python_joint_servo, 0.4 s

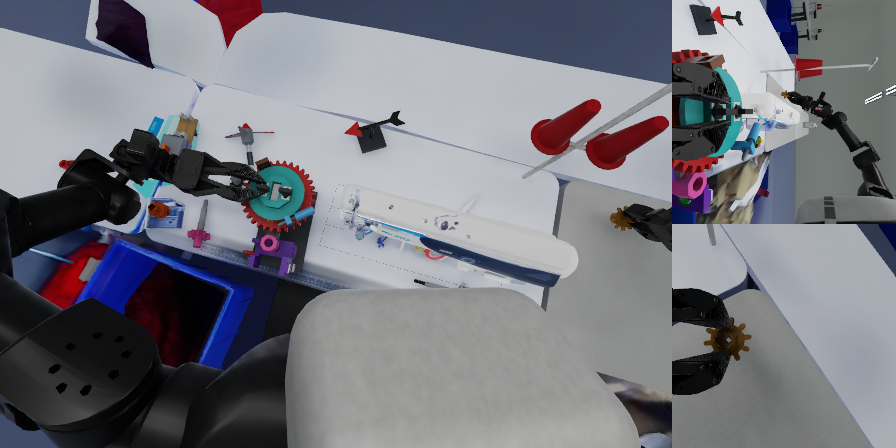R joints 67 -106 -37 -76 -141 25 -19, 480 -574 114, 41 -9 -91, -57 -80 -17, 26. L joints -53 77 -105 -80 77 -55 -71, 317 265 211, 6 -99 -12, -100 -6 -1, 18. Camera 149 58 863, 20 5 -98, 24 -97 0
right.servo_j([1.174, -1.857, -0.639, -1.327, -2.465, 0.435, -0.335])
right.gripper.move(0.026)
left.servo_j([-0.919, 1.344, -1.830, -1.394, 1.335, -0.952, -1.239])
left.gripper.move(0.018)

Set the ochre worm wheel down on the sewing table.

right.servo_j([0.939, -1.508, -0.606, -1.623, -2.060, 0.459, -0.017])
right.gripper.move(0.012)
left.gripper.move(0.019)
